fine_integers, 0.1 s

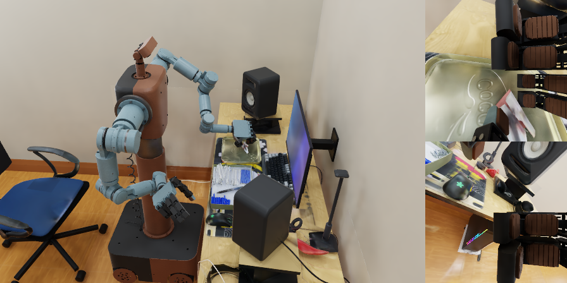R 270 -425 140, 76 1 -65, 0 100 0, 145, tips -79 -43 124, -126 -204 92, -101 -217 86, -14 -82 62, 5 -92 53. L 494 251 31, -21 41 -89, 83 56 6, 29, tips -72 80 103, -73 117 109, -50 127 108, -12 82 60, 8 92 54. Camera 495 -1561 1272, -9 82 -56, 99 10 0
26954,-42483,13967,-6,22764,68,14470,-7860,-4271,12357,-12555,-20400,9152,-10060,-21720,8603,-1411,-8157,6166,543,-9187,5268,49437,25129,3142,-12549,-24146,-3819,2867,-7180,7958,10286,-7290,11687,10904,-4982,12705,10797,-1205,8193,5998,816,9232,5433

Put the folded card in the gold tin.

26955,-42486,13969,3,22771,81,14471,-7860,-4267,12358,-12555,-20400,9152,-10062,-21722,8599,-1412,-8157,6166,543,-9188,5270,49443,25170,3238,-12509,-24171,-3823,3200,-7180,7958,10286,-7290,11687,10904,-5016,12800,10833,-1205,8174,5947,816,9213,5380
